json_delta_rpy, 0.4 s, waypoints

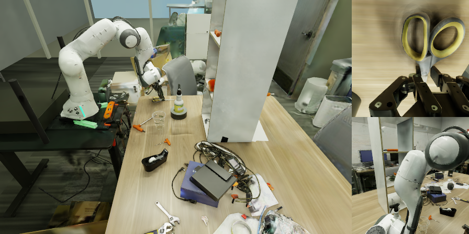R 453 418 18, 34 3 -94, -9 100 0, 21. Camera 579 -1000 872, -1 80 -59, 100 1 0

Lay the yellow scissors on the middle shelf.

{"arm": {"position": {"x": 9.1, "y": -19.6, "z": 82.3}, "rotation": {"roll": -0.2, "pitch": -0.7, "yaw": 0.2}, "grip": 0.00}}
